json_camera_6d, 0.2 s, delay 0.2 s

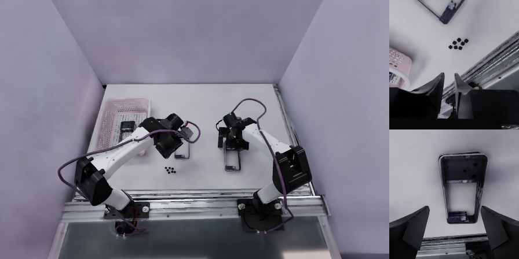R 184 94 980, 3 27 96, 100 8 -5, 91. L -124 112 876, 15 37 92, 65 66 -37, 20. Camera 961, 1 -52 -85
{"right": {"position": [0.184, 0.094, 0.980], "rotation": [0.089, -0.961, 0.263, 0.996, 0.078, -0.051], "gripper": 0.091}, "left": {"position": [-0.124, 0.112, 0.876], "rotation": [0.742, -0.654, 0.145, 0.653, 0.659, -0.373], "gripper": 0.020}}

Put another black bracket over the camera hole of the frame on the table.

{"right": {"position": [0.199, 0.110, 1.002], "rotation": [0.041, -0.959, 0.279, 0.999, 0.038, -0.014], "gripper": 0.092}, "left": {"position": [-0.094, 0.187, 0.941], "rotation": [0.967, -0.205, -0.149, 0.101, 0.851, -0.515], "gripper": 0.019}}
